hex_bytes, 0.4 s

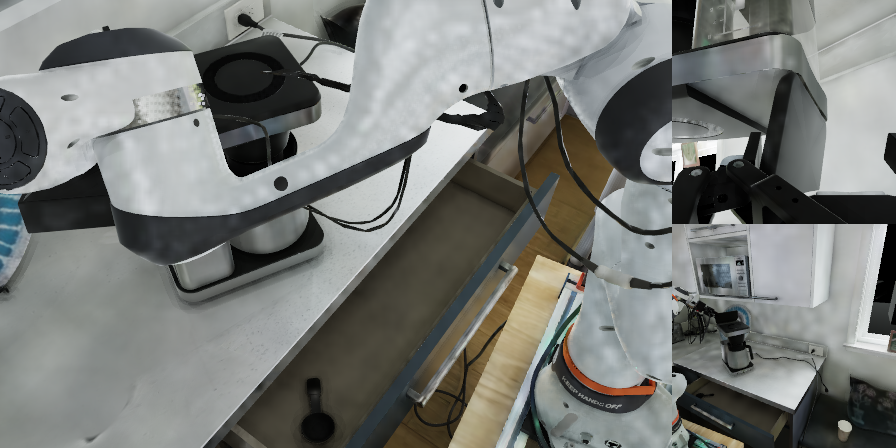R -266 493 589, -12 60 79, -99 -3 -13, 88. Camera 1057, 0 76 65, 100 0 0

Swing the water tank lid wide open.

80382A7F3810801800000
